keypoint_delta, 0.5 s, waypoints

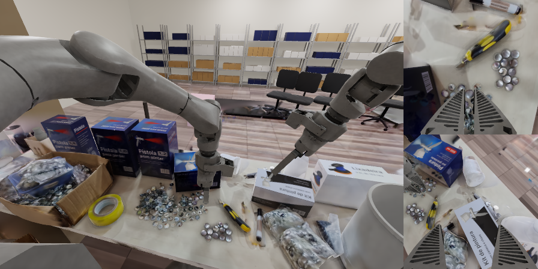R 315 412 476, -22 94 26, 76 0 65, 119. L 25 579 452, 0 100 -1, -10 -1 -100, 19. Base. Camera 635, 0 51 86, 100 -1 0

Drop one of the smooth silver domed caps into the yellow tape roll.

R500500500500500500500500500 L333480494509500507492500497 B500500500
